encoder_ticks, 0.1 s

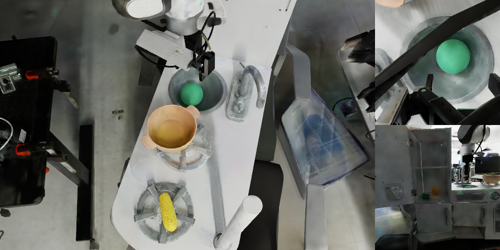R joints -5 52 8 -64 -12 118 -44, 787 -11 331, 7 -7 -99, -76 64 -10, 71. Camera 739 -531 1038, 4 46 -89, 100 -7 0
1994,2635,2140,1319,1910,3391,1546,71

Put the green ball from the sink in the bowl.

1991,2656,2138,1315,1909,3417,1545,71
